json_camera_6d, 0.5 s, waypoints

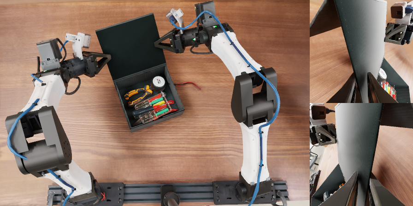R 13 -206 902, -94 10 33, 23 -53 81, 15. L -163 -153 875, 77 -38 52, 63 30 -72, 17. Camera 935, 1 -29 -96
{"right": {"position": [0.013, -0.206, 0.902], "rotation": [-0.256, -0.840, -0.479, 0.233, -0.534, 0.813], "gripper": 0.015}, "left": {"position": [-0.163, -0.153, 0.875], "rotation": [-0.119, -0.876, -0.467, 0.633, 0.296, -0.716], "gripper": 0.017}}

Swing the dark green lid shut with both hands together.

{"right": {"position": [0.040, -0.163, 0.850], "rotation": [-0.348, -0.331, -0.877, 0.164, -0.943, 0.290], "gripper": 0.044}, "left": {"position": [-0.136, -0.104, 0.833], "rotation": [0.273, -0.468, -0.840, 0.620, 0.754, -0.218], "gripper": 0.020}}
